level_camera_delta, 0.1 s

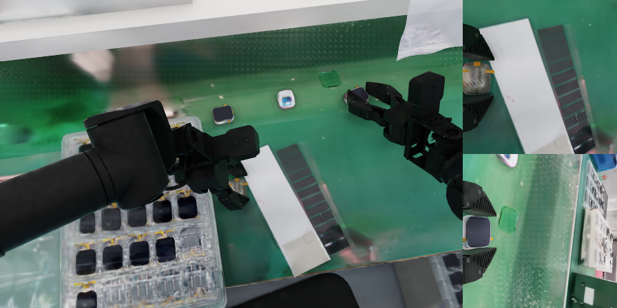R 291 716 431, -35 53 77, 91 0 41, 44. L 20 738 216, 42 91 3, 7 0 -100, 49. Camera 753, 0 93 37, 100 0 0

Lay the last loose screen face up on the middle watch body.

R500505499499500500498 L500500500500500500488
